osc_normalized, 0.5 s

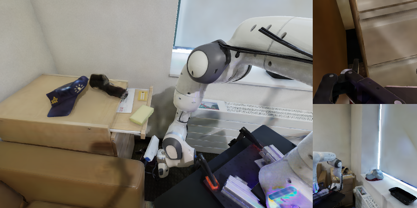R 486 242 -282, 63 62 -46, 65 -75 -13, 89. Camera 61 409 485, 63 -45 -63, -53 -84 6

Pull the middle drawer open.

[0.168, 0.173, -0.002, 0.024, -0.034, 0.002, -0.99]
